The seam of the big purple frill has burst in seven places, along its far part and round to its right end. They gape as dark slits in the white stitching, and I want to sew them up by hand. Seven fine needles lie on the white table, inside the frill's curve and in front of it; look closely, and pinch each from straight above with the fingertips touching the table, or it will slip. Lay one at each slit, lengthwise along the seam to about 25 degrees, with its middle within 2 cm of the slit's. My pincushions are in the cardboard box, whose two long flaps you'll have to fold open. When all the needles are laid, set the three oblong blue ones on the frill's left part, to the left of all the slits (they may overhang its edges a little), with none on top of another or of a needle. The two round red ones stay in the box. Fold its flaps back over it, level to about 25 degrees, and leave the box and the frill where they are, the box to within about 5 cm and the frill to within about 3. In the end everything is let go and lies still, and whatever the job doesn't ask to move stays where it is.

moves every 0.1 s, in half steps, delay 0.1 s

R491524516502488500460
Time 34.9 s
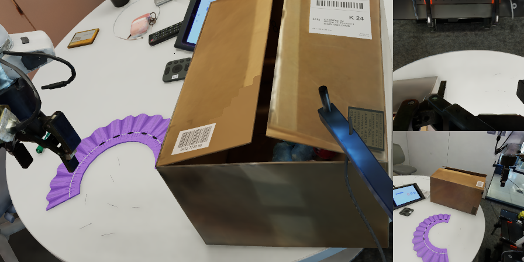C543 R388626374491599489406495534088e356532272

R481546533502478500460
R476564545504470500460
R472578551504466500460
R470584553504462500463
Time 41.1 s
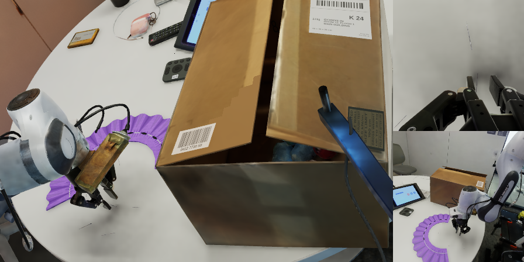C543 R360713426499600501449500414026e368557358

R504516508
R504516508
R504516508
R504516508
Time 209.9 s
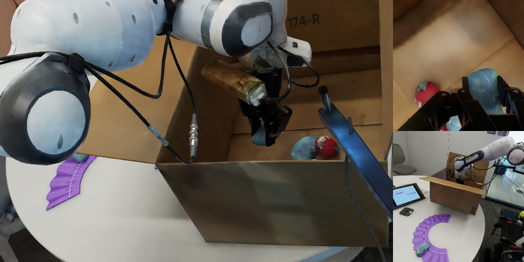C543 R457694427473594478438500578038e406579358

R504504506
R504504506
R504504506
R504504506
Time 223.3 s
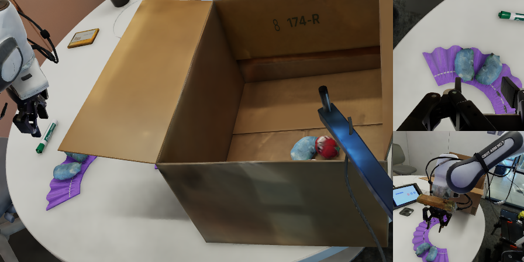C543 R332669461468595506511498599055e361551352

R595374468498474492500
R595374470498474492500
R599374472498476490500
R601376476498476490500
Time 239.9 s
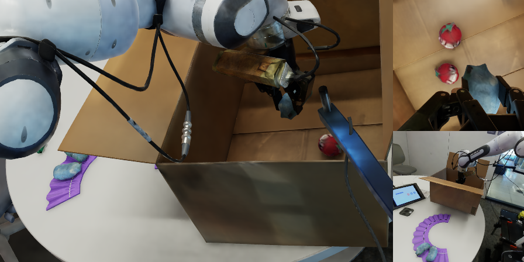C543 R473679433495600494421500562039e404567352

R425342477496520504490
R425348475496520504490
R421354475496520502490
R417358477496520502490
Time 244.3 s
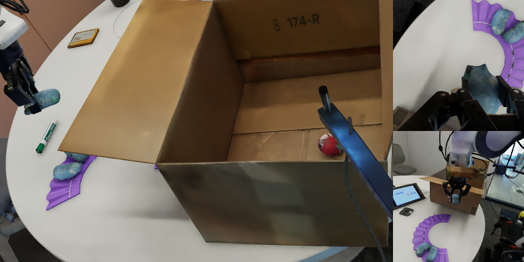C543 R350645442491600496481502598039e363537332

R454564498502508500490
R456568498502506500490
R450576500502506500490
R460562498
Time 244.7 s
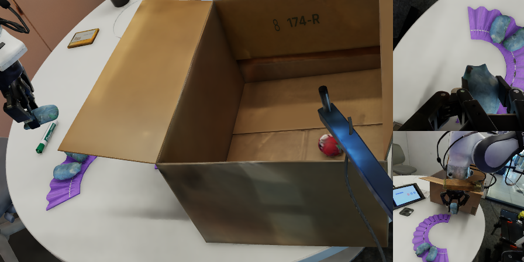C543 R344654442491600497483502599039e362539336

R458566498
R456568498
R450576500
R460562498
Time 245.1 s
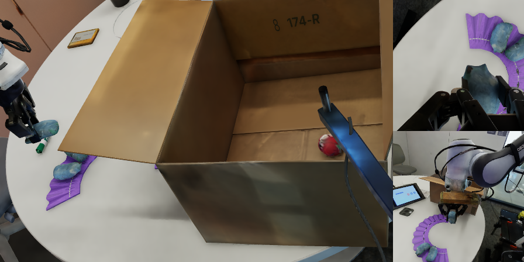C543 R337665443491600497484502599039e360542341

R458566498
R456568500
R450574502
R458560502
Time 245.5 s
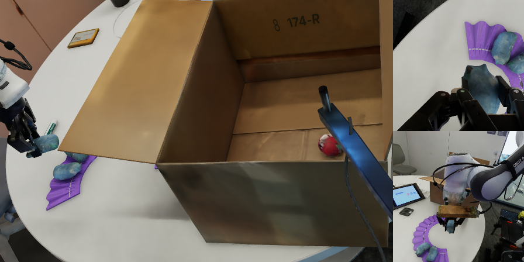C543 R331675442491600497484502599039e357546346

R458564504
R456566508
R452574510
R460560508
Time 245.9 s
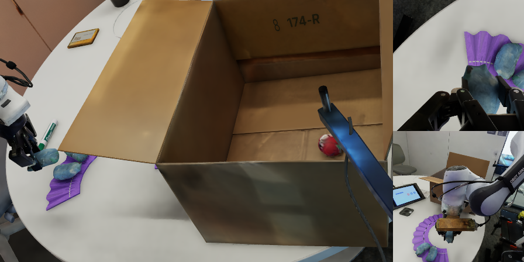C543 R326684442491600497484502599039e355550351

R464568509
R466574509
R470576511
R476578509
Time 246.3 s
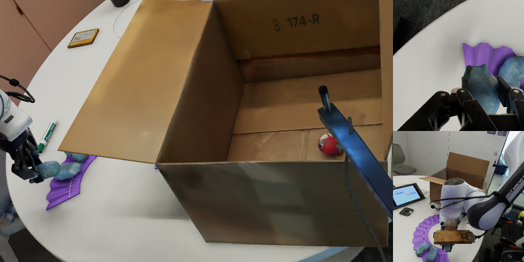C543 R320696442491600497484502599039e352557356

R482574509
R488564510
R494544510
R496534508
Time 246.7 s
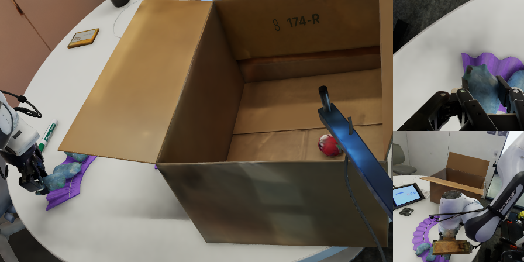C543 R317706443491599496484502599039e351563361

R498528508
R500526506
R500524504
R500524504
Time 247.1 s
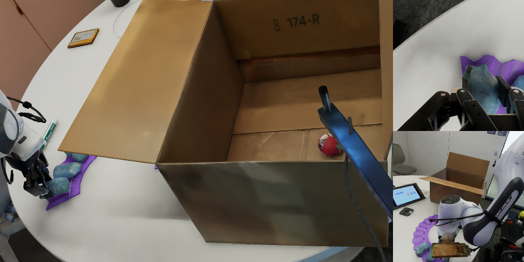C543 R317710443490599497484502599039e350566363

R500522504
R500522504
R500520504
R500514502
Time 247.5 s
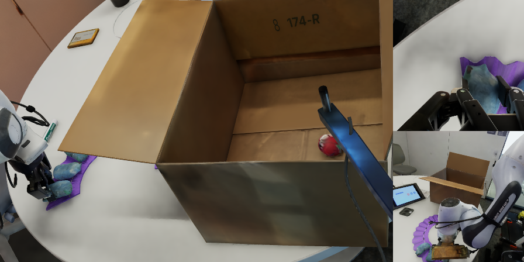C543 R317713443490599497484502599039e350568364

R500510502
R500504502
hold
hold
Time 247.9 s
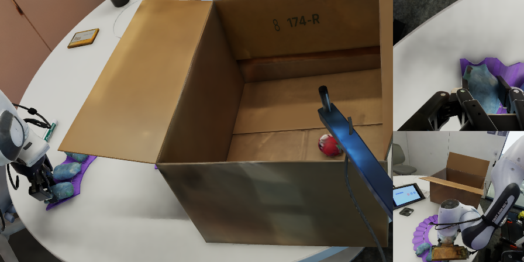C543 R317714443491600497484502599039e350569365

hold
hold
hold
hold
hold
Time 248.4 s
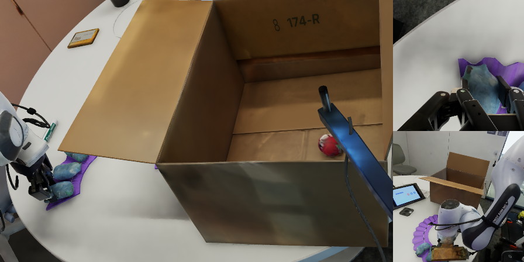C543 R317714444491600498485501599039e349569365

hold
hold
R500504498500500500516
R500506498500500500516
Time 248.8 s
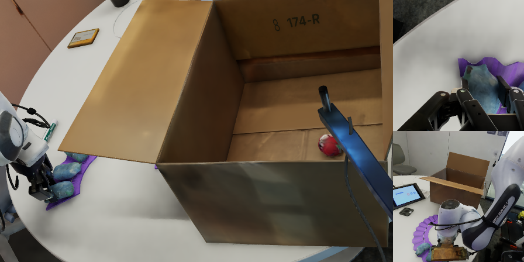C543 R317714444491600498485501599039e349569365

R500492498500500500516
R500476498500500500509
R504426498
R510380498
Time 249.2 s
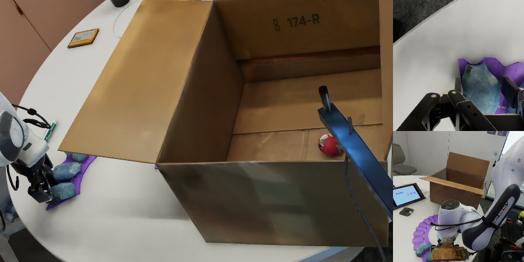C543 R317713444491600498485500599055e349567363

R538352493498506488500
R569342481495514476500
R601352472491520462500
R617368466492522456500
